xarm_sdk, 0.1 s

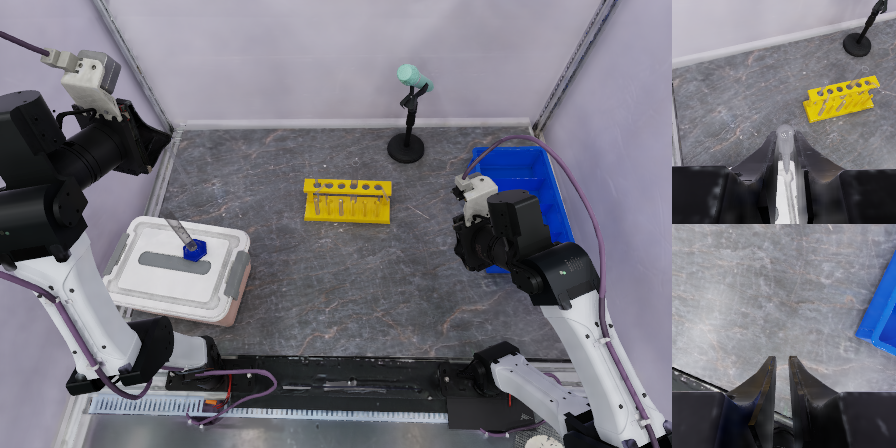R 200 -216 266, 64 30 -71, 42 -91 0, 11. L 264 283 509, 90 -29 -31, -29 -96 6, 9. Camera -154 -13 967, 50 4 -87, 3 -100 -4
right.set_servo_cartesian([200.1, -216.2, 265.6, -179.9, -44.9, 25.0])
right.set_gripper_position(108)
left.set_servo_cartesian([263.9, 282.8, 508.6, 168.9, -71.4, -6.1])
left.set_gripper_position(94)

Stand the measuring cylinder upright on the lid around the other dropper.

right.set_servo_cartesian([200.2, -216.2, 265.7, -179.8, -45.1, 24.9])
right.set_gripper_position(112)
left.set_servo_cartesian([244.9, 307.7, 511.8, 173.6, -73.4, -11.8])
left.set_gripper_position(0)
